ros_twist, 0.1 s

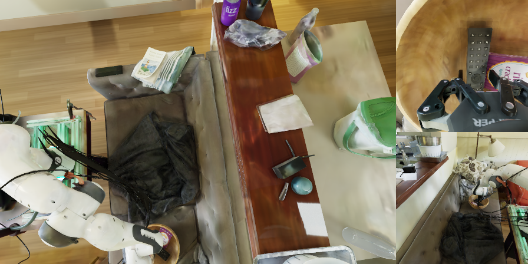R 369 -538 72, 4 -5 -100, 69 72 -1, 58. Camera 681 -138 1354, 3 21 -98, 99 -13 0

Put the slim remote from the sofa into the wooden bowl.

twist: {linear: {x: 0.010, y: 0.011, z: 0.166}, angular: {x: 0.00, y: 0.00, z: 0.00}}
gripper: {position: 0.061}
